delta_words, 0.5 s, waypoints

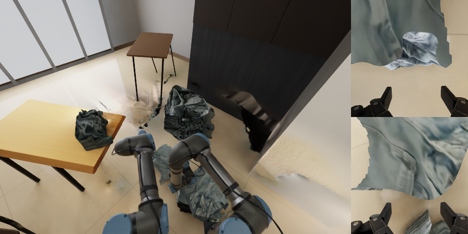R 39 1390 617, -20 96 18, 85 9 52, 87. L -254 1400 842, 4 100 -3, -61 0 -79, 88. Camera 1515, 2 72 70, 100 -3 0

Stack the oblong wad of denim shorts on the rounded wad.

R left 1 down 18 near 2 cw 1 open 1 L right 1 down 18 tipnear 2 cw 1 tipright 2 open 1
